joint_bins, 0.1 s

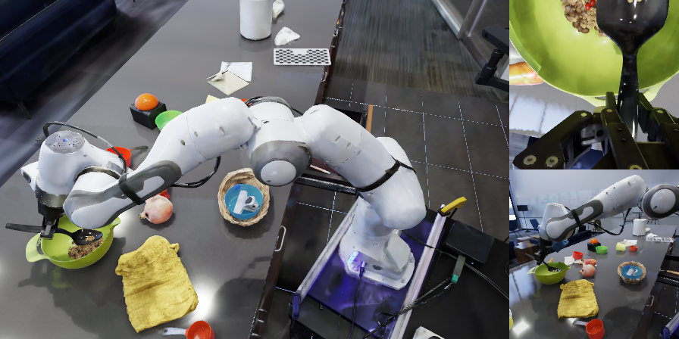R joints 35 48 3 -67 1 143 -7, 692 532 136, 34 29 -90, -67 74 -1, 20. Camera -40 652 928, 38 -56 -73, -83 -56 0

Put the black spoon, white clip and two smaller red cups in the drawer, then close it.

128 117 128 118 128 127 128 1
